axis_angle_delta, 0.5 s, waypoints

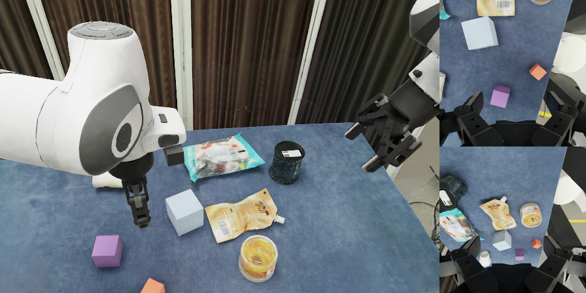R 392 -300 286, -2 50 -87, -100 -1 2, 85. L 315 116 231, 2 1 -100, -96 -28 -2, 85. Camera -57 -3 722, 73 -5 -68, -4 -100 3

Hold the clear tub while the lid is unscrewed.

right position: 6.7 -4.0 -2.4; rotation: 0.99 0.05 0.10 26.1
left position: -2.5 -16.3 -10.9; rotation: -0.05 0.04 1.00 18.7
